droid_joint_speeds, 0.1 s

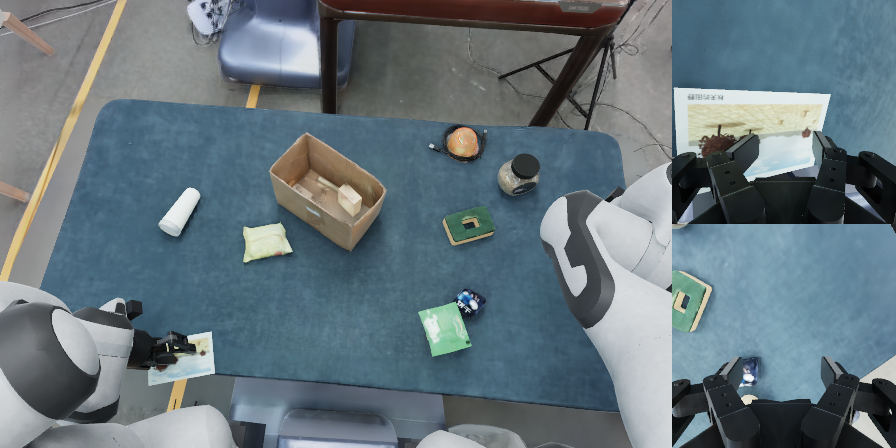R joints -23 -15 -2 -143 -1 128 -30, 396 -434 240, 0 1 -100, -64 -77 -1, 70. L joints 23 -2 15 -174 -50 146 18, 189 329 27, 8 -50 -86, 39 -78 49, 50. Camera 66 -10 1087, 40 3 -92, 10 -100 1

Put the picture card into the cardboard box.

[0.00, 0.00, 0.00, 0.00, 0.00, 0.00, 0.00, 0.17, -0.03, -0.09, -0.01, -0.03, 0.06, -0.02, -0.08, 0.41]
